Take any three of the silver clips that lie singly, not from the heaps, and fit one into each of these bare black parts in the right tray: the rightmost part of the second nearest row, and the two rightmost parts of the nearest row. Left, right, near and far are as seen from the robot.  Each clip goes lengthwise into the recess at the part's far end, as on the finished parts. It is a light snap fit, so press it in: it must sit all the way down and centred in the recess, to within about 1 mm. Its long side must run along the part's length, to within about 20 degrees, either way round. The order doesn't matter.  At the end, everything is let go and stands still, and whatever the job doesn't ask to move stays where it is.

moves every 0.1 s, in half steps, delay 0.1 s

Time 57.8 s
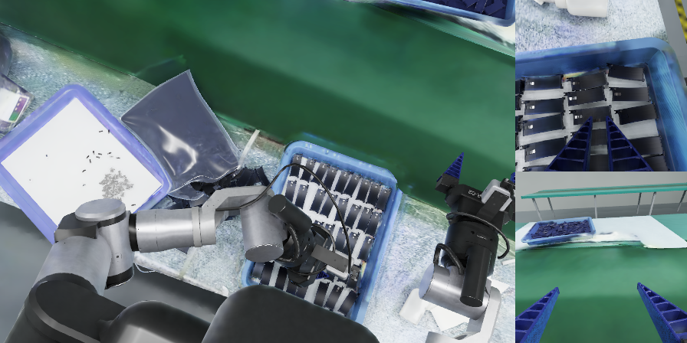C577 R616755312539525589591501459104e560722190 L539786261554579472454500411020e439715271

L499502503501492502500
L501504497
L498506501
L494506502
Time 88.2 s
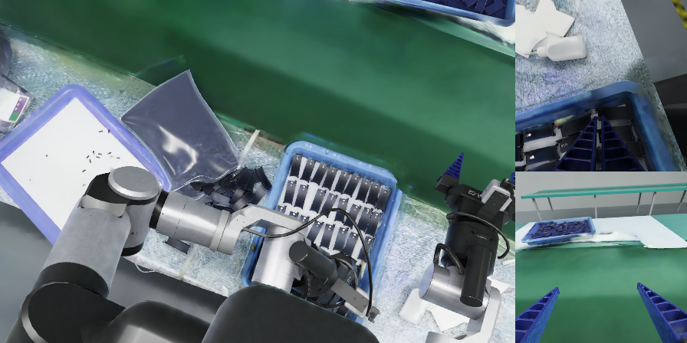C577 R616755312539525589591501459104e560722190 L548780247555579472441512420008e449707282

L502514495
L501514496500498500500
L501512497
L499508496
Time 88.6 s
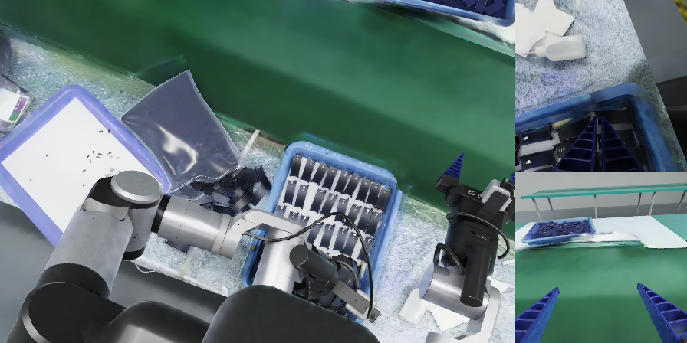C577 R616755312539525589591501459104e560722190 L549782247556578473442513420008e450708281

L497504499
L497504499
L497504499
L497504499
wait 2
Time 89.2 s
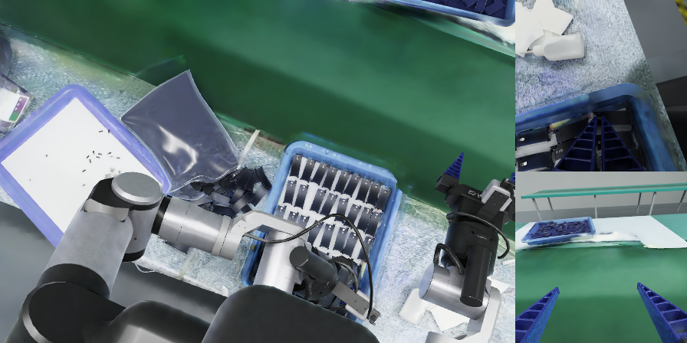C577 R616755312539525589591501459104e560722190 L549783246556578473442513420008e450708280

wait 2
L500506500499498503500
L500510500
L498508501
L498508501
L500510500
